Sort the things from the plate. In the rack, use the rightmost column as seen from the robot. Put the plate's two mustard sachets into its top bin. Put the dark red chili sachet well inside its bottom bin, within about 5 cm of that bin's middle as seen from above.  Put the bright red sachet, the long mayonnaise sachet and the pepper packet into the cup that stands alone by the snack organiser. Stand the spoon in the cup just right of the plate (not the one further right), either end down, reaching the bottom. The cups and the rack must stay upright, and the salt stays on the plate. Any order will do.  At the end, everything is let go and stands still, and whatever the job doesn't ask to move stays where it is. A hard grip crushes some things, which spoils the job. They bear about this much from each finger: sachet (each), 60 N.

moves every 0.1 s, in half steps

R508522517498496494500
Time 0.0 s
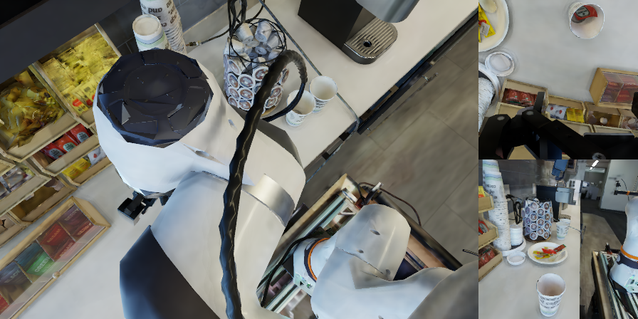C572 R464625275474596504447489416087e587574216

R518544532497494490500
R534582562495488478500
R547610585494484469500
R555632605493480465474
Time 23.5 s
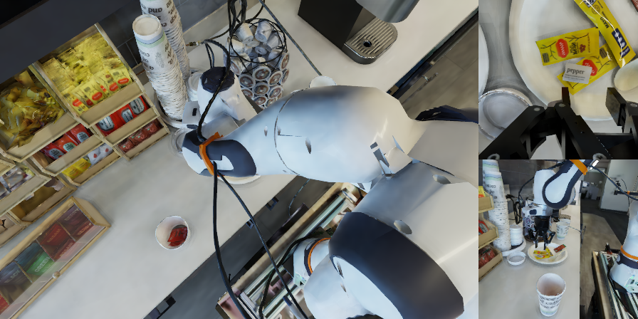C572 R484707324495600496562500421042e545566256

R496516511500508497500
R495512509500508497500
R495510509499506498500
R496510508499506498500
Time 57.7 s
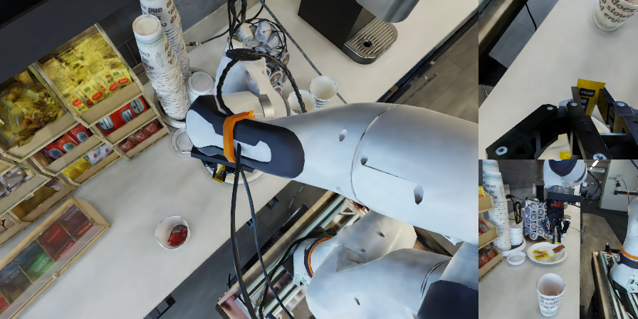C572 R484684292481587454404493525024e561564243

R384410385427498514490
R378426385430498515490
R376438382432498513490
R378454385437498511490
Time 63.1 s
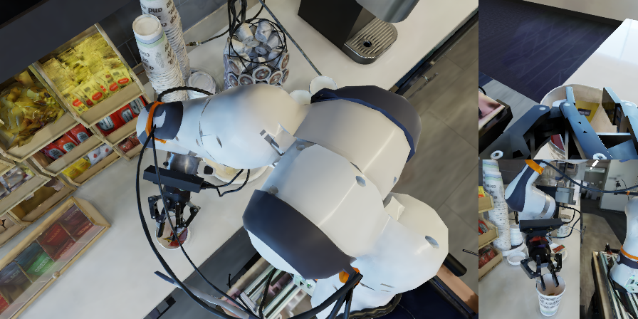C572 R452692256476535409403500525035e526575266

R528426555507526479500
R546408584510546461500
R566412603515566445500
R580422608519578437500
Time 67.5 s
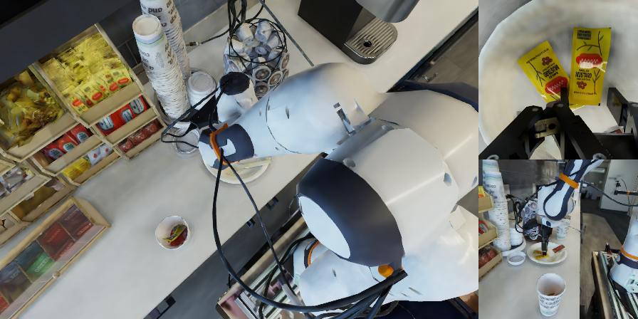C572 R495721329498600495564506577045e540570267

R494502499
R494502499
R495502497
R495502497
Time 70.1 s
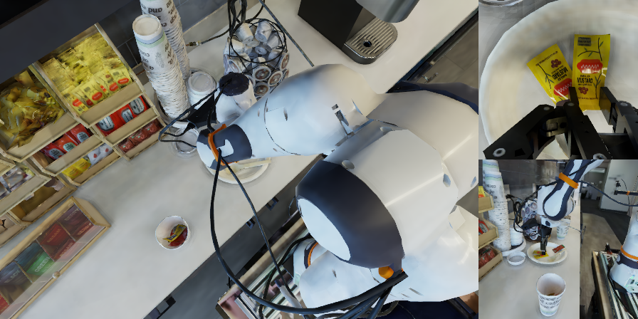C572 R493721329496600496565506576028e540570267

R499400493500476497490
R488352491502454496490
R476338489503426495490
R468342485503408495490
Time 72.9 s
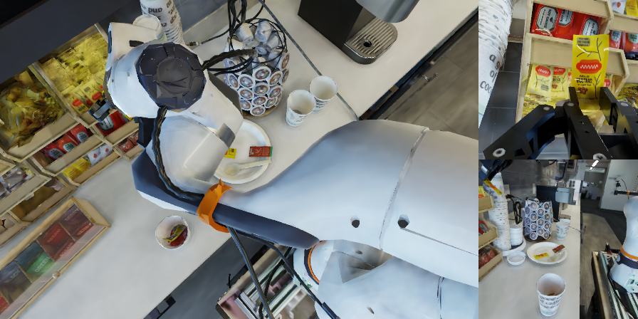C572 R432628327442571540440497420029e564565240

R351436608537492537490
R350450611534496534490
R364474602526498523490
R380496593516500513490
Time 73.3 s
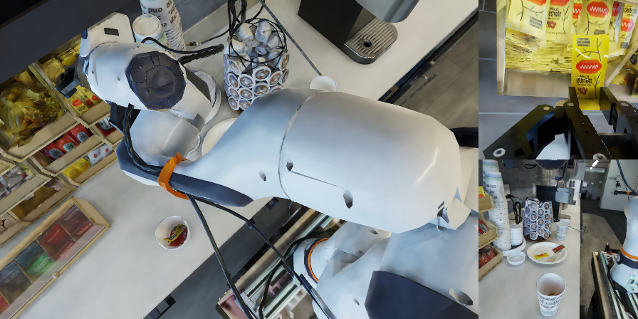C572 R414624340431554548442500418029e547565250

R403502571508500507490
R423496554505500506490
R449488535
R467486523
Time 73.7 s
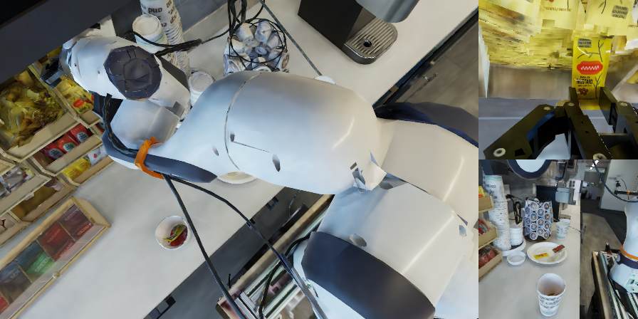C572 R404627347430551549442500418028e536568257

R483484514
R491484507
R494484505502500499521
R495484507502500499521
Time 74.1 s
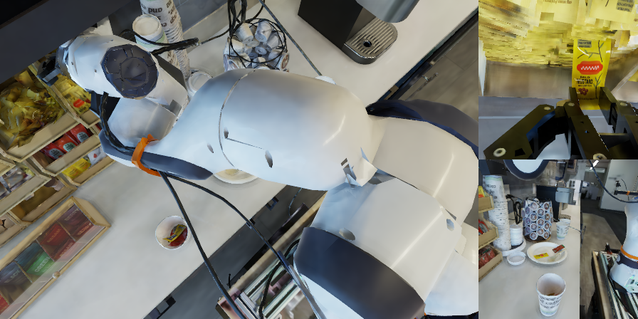C572 R402626348429551549443500418031e535569258

R497486505502500499521
R498490504502502499513
R498496501499502498505
hold
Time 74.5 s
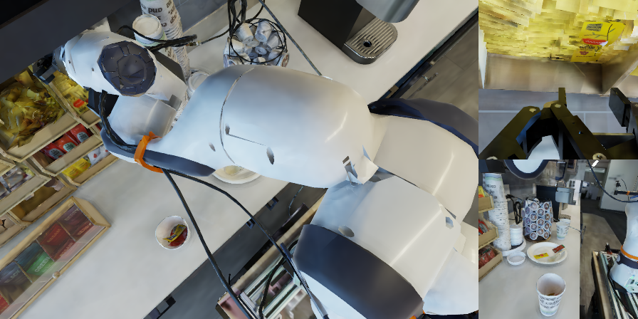C572 R402625349429550550442500418049e535569258

hold
hold
hold
hold
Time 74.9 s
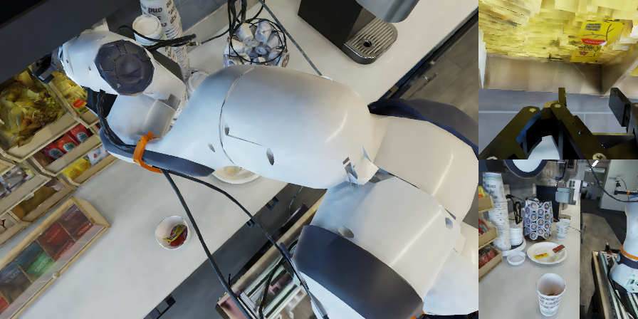C572 R402625349430551550442500418049e535569258

hold
hold
hold
hold
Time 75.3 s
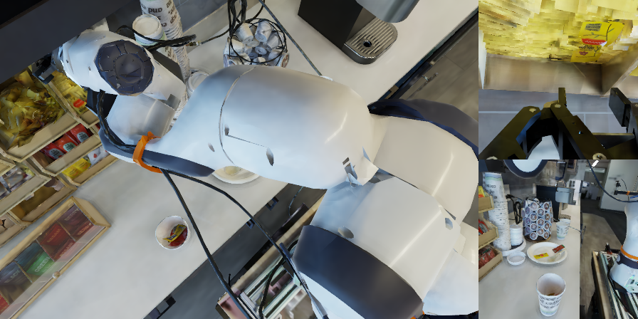C572 R402625349430551550442500419049e535569258

hold
hold
R523496484
R545492470
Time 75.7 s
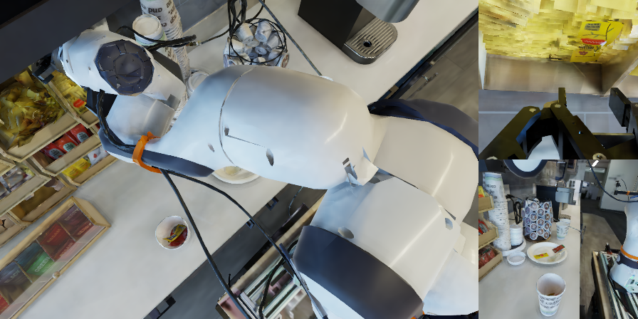C572 R402625349430551550442500419049e536569257

R587496439495498491500
R623500413489498483500
R652520390478498466500
R668536375470496452500
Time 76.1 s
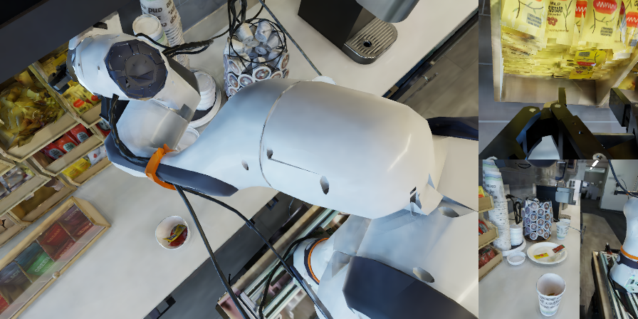C572 R415627340436562546440499420049e547566251

R676550374465494446500
R675560380464492444500
R667578399466488448500
R658594416470484450500
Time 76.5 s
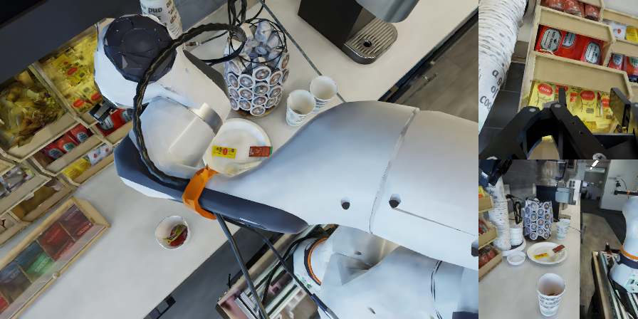C572 R439636324458585530442500419049e564564242

R646614443475478456500
R635626462479474461500
R623638484482470468500
R613644498487468474500
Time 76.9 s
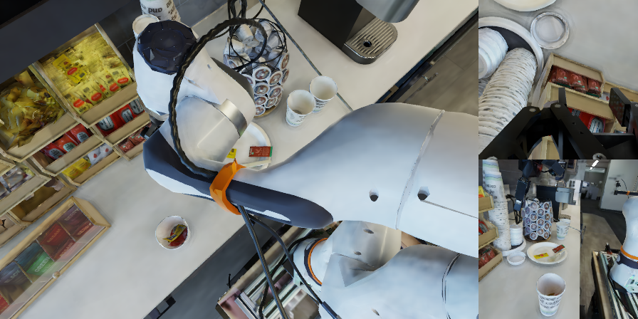C572 R459655319475596515451501413049e569565242

R604646509490466477500
R596650516492464481500
R587650523494464482500
R584652528495464484500
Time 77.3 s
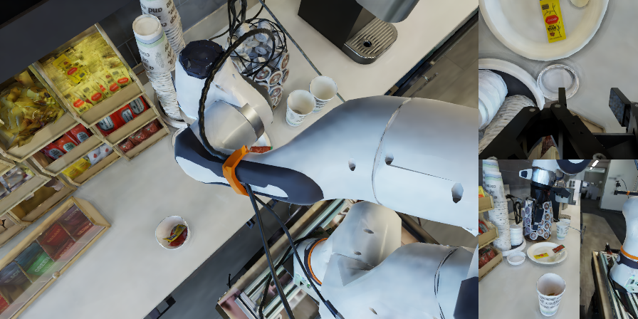C572 R473675320485599506464500407049e567565245

R574648529495466484500
R566646529496466485500
R545630525496472485500
R529618523499478486500
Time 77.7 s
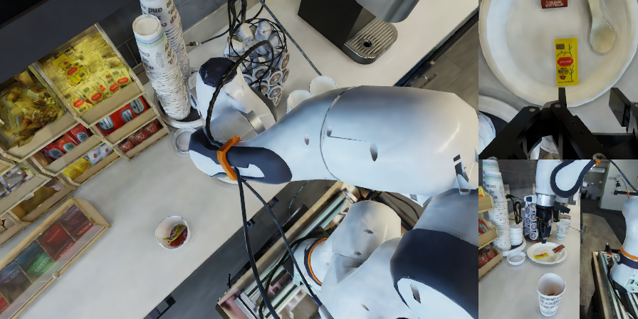C572 R486698322495600498480497402049e555565253

R512592519500484487500
R501572517501486492500
R493542521503490495500
R492520522504494499500
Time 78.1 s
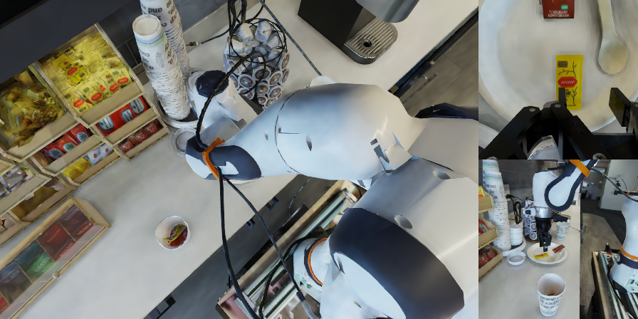C572 R488709322502600496484496401049e545567257

R492504522505496503500
R492498519505496503500
R494498518505496503500
R494498515505496503500
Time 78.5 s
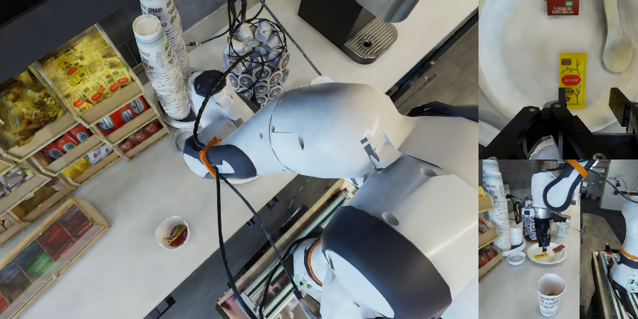C572 R487709323502600497485497401049e543567258

R497500512504496505500
R500500510
R504502505
R504502502
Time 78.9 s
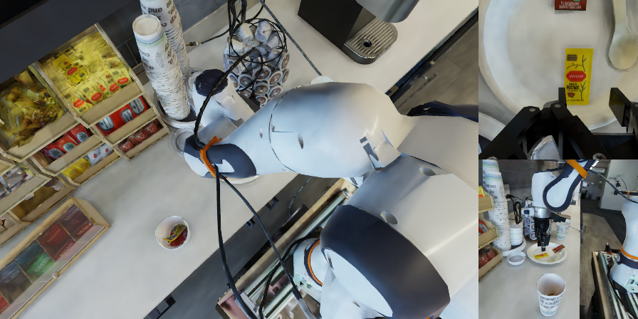C572 R486709325500600498487498401049e543567258

R504502499
hold
hold
hold
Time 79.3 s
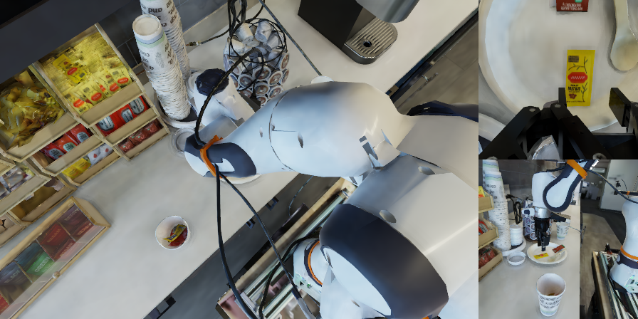C572 R487709325500600498487498401049e543567258

R500500497
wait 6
R496522501500504500500
R494548505502508499500
R495562507502506499500
R498570507
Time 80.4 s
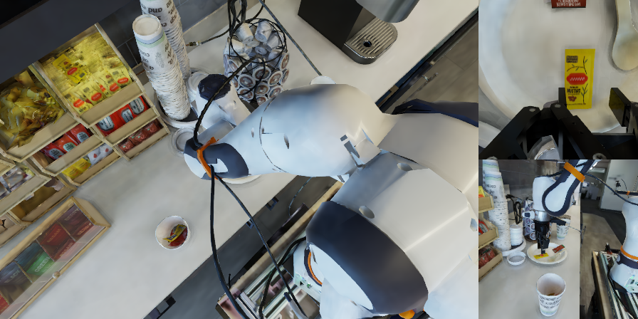C572 R486714325499600498483498401049e539568259

R501562507
R501550507
R499532508
R497520510
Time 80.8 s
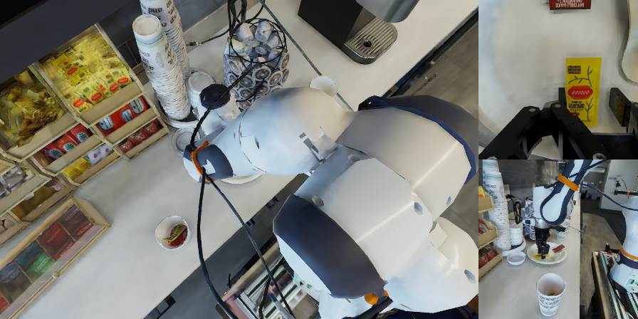C572 R487721324500600498483498401049e533571262

R495510509
R495506509
R492502509
R493502508
R493502508
R495502509
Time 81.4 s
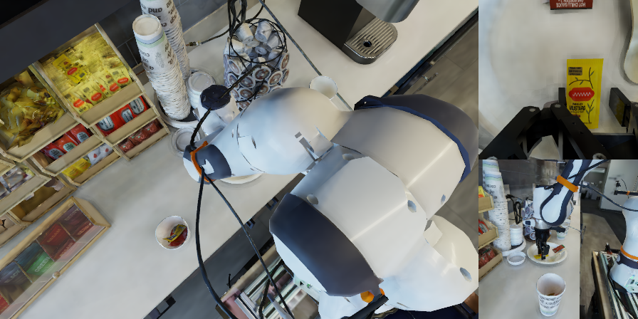C572 R487722325500600498483498401049e532571262

R495502509
R495504507
R498504504499500498460
R500502500499500498460
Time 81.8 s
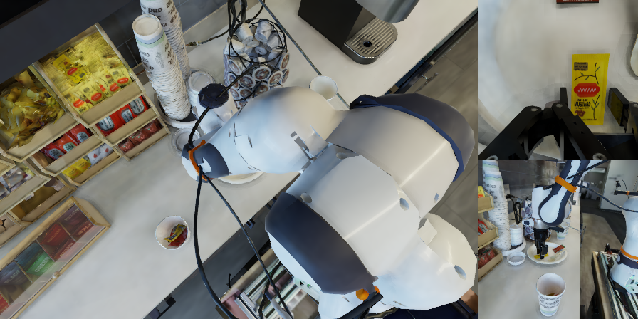C572 R486722326500600499483499401041e531571263

R502502496499500498460
R504504492498500497463
R505506491498500497469
R505506491498500497469
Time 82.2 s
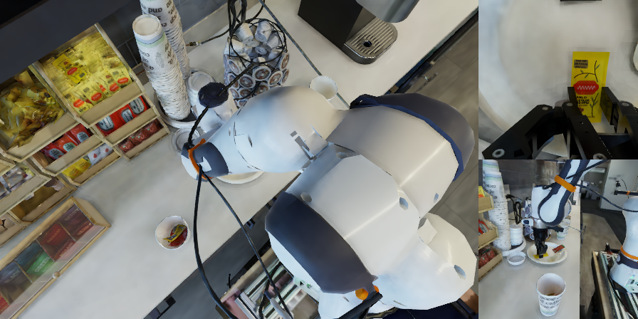C572 R485722327499600500483499401030e531571263

R505506491498500497469
R505506491
R505506491
R505506491
R505506491
R505506491
R505506491
R505506491
R505506491
R505506491
R505506491
R505506491
R505506491
R505478491
R505452491
R499402488497504500490
R490354490500510503490
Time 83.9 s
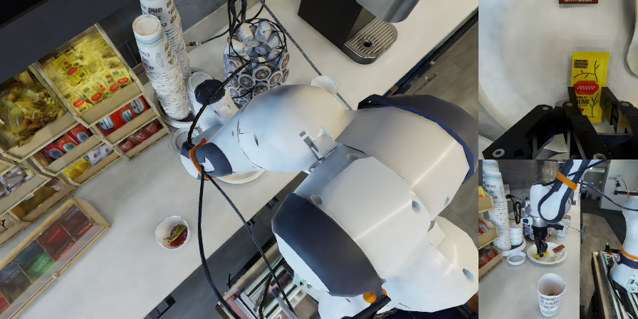C572 R486719326502600498485498401030e533571262

R472316484502520509490
R460300475504530512490
R451300467506536513490
R446306464507540515490
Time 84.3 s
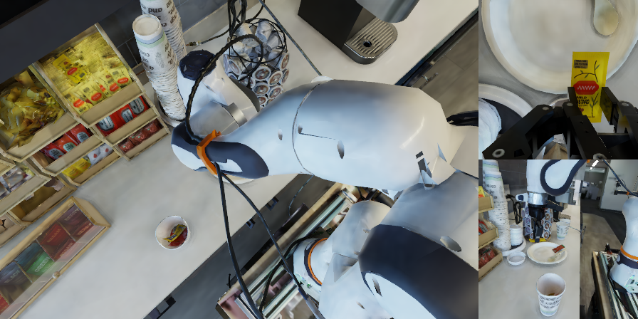C572 R479695325497600499474498403030e550565254

R444314465511542520490
R445320469513542523490
R449322471518538529490
R452324474522536534490
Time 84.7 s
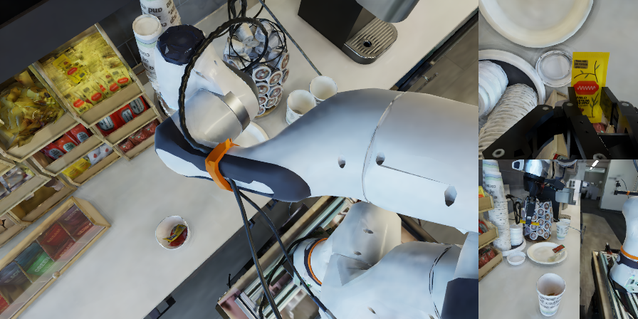C572 R466665320483598507456499410030e566565245

R448328485527534540490
R439332497532532546490
R420348525536526548490
R406366546537522550490
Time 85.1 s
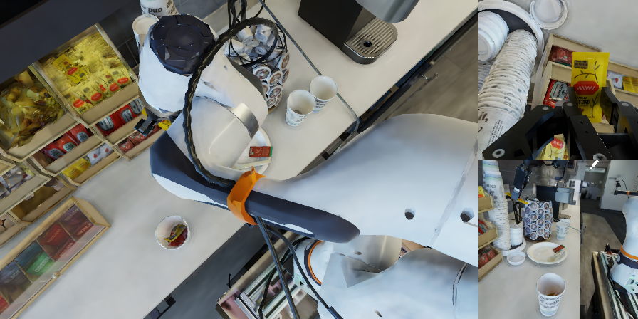C572 R453640320463589525445500416030e574566238

R393392572537518550490
R381410591536514548490
R371426604534510547490
R363436614533506545490
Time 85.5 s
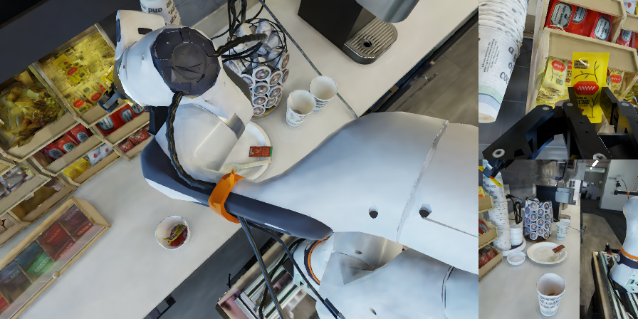C572 R436626331443571542441501419030e566565240

R360458613528506539490
R362474612524504534490
R379502595516504523490
R394520582510502515490
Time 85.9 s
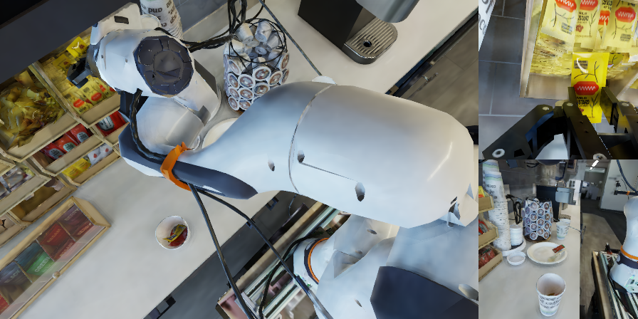C572 R420624344435557549440501420030e550565249

R420522560505502509490
R438514544503502508490
R461498528504500505490
R478486515
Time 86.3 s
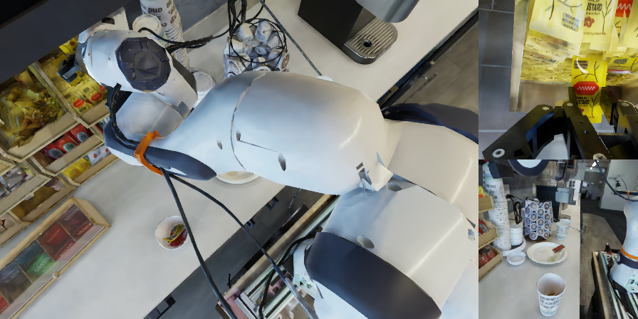C572 R410631352434556551439500420030e538568256

R489480506
R494478502
R496480498502500503519
R496482498502500503519
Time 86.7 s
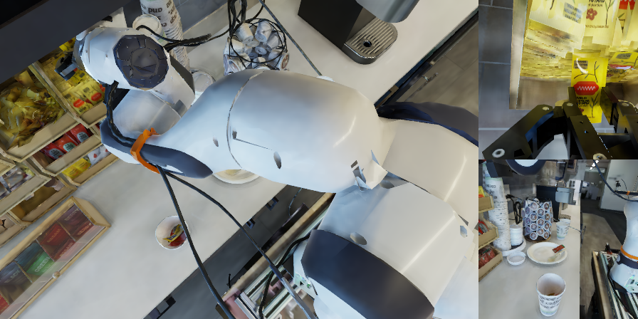C572 R410630353434555551439500421033e537568257

R498484497502500503519
R499490498502500503512
R502494499
hold
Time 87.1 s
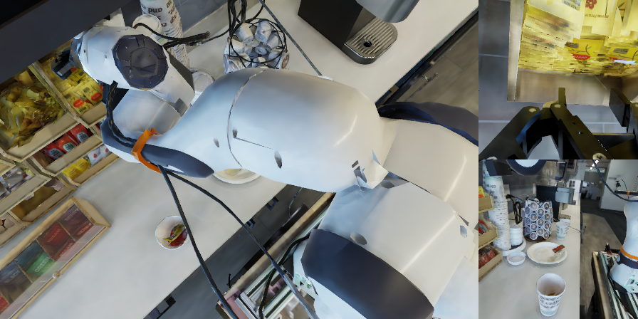C572 R409628353433553551440501420049e537568257

R503500498
R503502498
R503502498
R503502498
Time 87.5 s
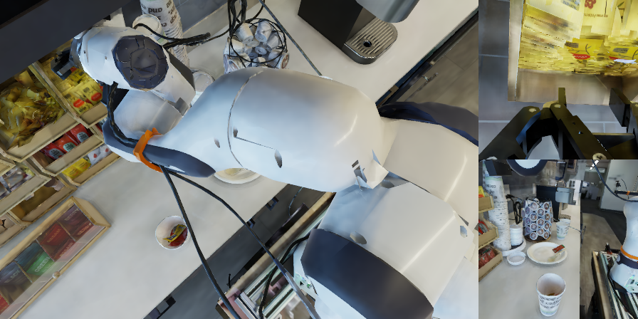C572 R409628353433553552439501420049e537568257

R503502498
R503502498
R503502498
R503502498
R503502498
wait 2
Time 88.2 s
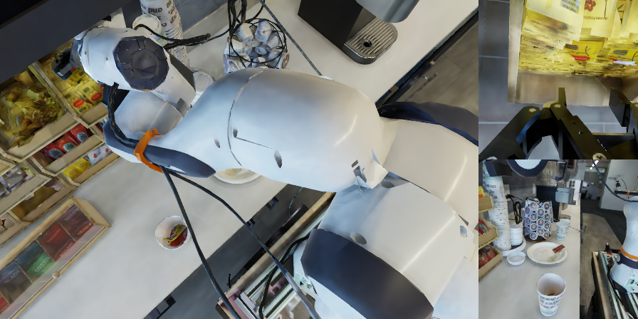C572 R409628353433553552439500420049e537568257

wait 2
R522486483
R542476467
R581476438495498494500
R617480415490496487500
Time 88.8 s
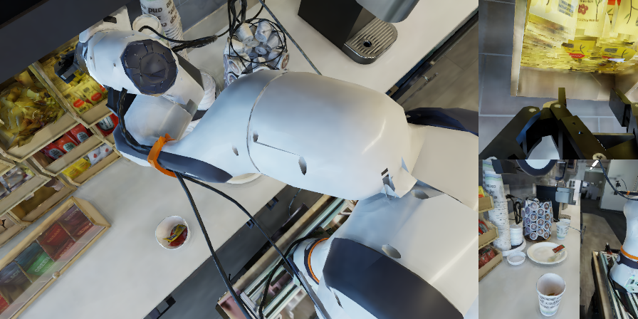C572 R414625348433553551440500420049e544566254

R642508396482492474500
R655532380477486465500
R660556374474480457500
R658568375471476454500
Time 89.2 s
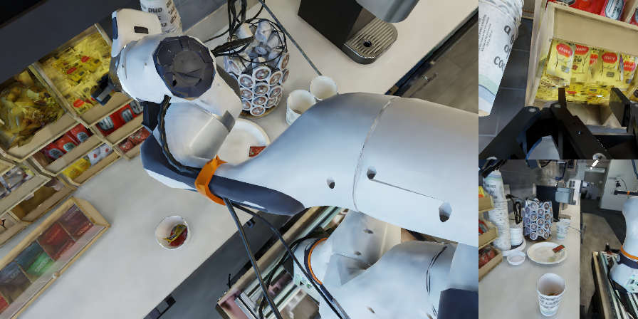C572 R435630334441569542443502418049e564565245

R654584388469472445500
R647594402470468440500e588518466
R632600421471466434500e540510483
R617604441471464431500
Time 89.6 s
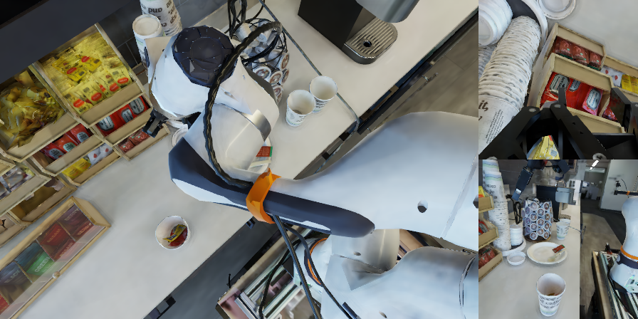C572 R458645320464590523456505410049e578567240

R601606463473462430485
R588606482473462427485
R574602497476462425488
R563602509478460423500
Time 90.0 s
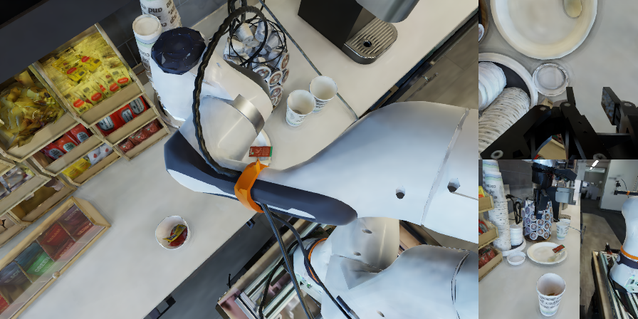C572 R476663313496600506474505404034e573566243

R558602515478460421500
R555604518478460421500
R556604519477460419500
R556606519477462419500
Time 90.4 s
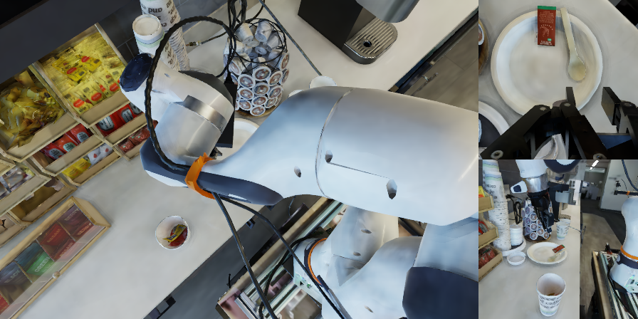C572 R488680313535594499494501400034e553565250

R558608518476462422500
R555610515478464423500
R546604512478470433500
R536596510480474442500
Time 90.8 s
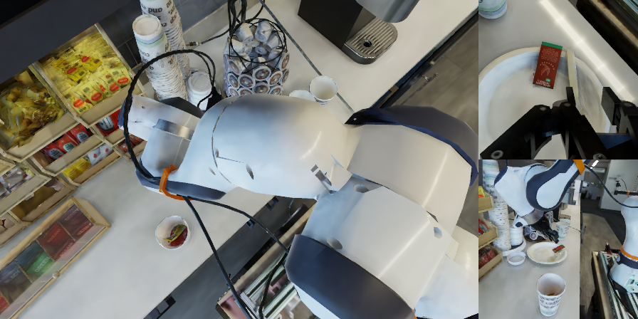C572 R500697313566575499509491401034e531570257

R520574509484480457500
R509554508487486467500
R496528508491490479500
R488508507493494488500
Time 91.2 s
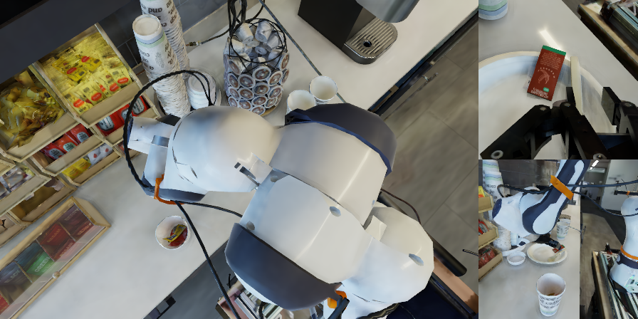C572 R504706313577564501513485402034e519576261

R482496506495496494500
R482490504495498497500
R482492504495498497500
R484492502495498497500
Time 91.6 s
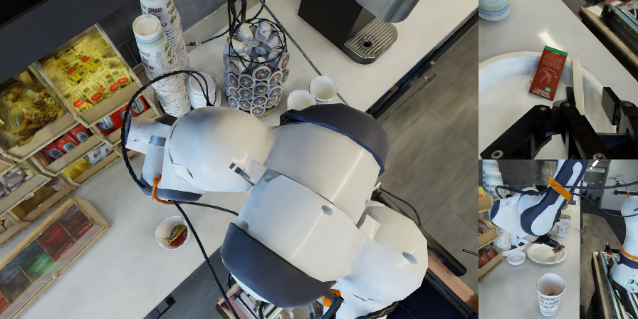C572 R504706314577563501514485402034e517577261

R486496501
R490502500
R497506500
R499506498
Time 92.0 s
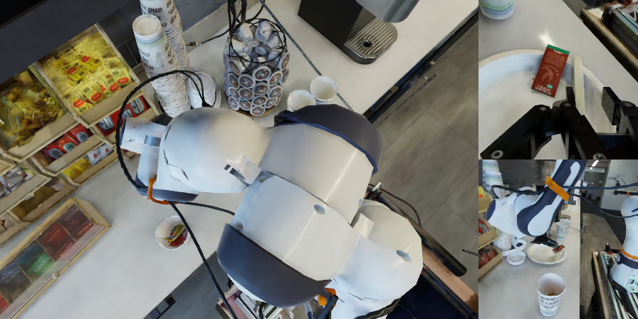C572 R502705314578562502515483403034e516578261

R502504499
hold
R500500497
R499498496
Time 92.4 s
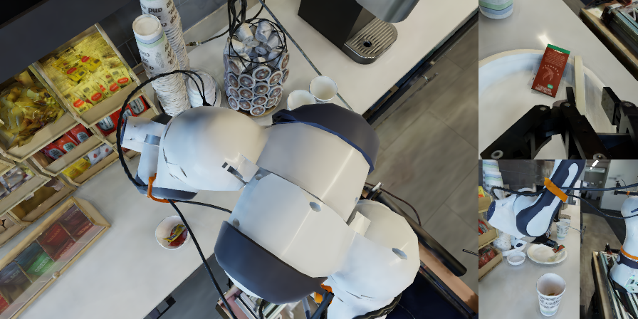C572 R502706314578562500514483403034e516578262

R499498496
R499498496
hold
hold
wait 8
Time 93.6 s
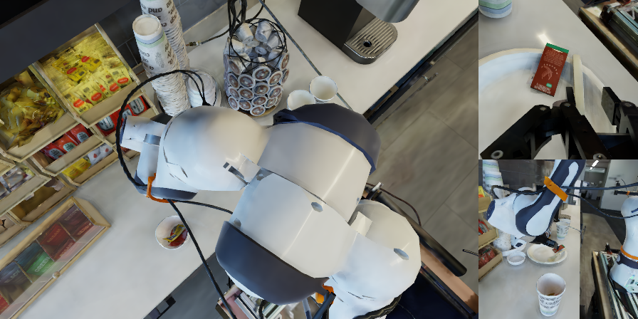C572 R502705314578562500514482403034e516578262

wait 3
R515524496
R527548492
R531562494
R529572498
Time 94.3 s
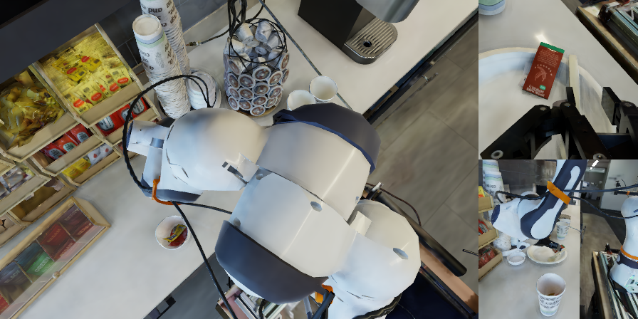C572 R505709312579562499514481403034e516579262

R522566503
R515556506
R507542509505502503500
R501532512505502503500
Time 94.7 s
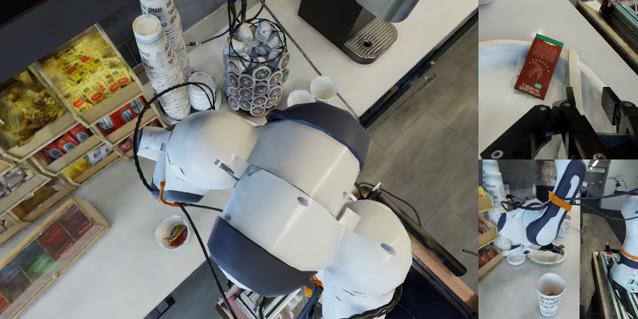C572 R508715311579562499514480403034e514580263

R500526513505502503500
R499522511505500503500
R499520511507500502500
R497520510507500502500
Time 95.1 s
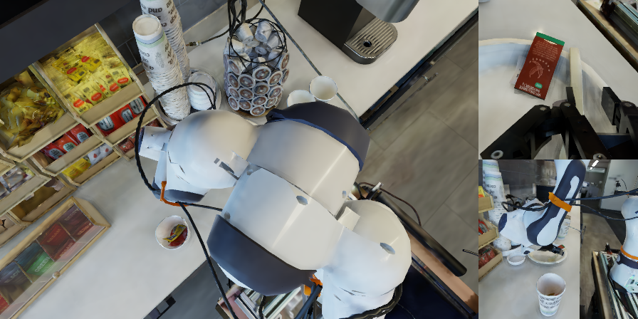C572 R509716311578562498514480403034e514580263

R497518512507500502500
R497518512
R499516511
R500510510
